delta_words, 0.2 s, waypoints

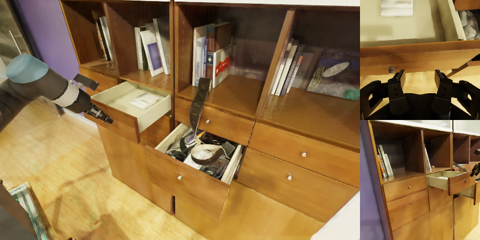R -283 381 554, 34 82 46, 80 0 -60, 50. Camera 708, 1 57 82, 100 -1 0

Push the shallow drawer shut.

R right 7 away 11 tipaway 0 close 1
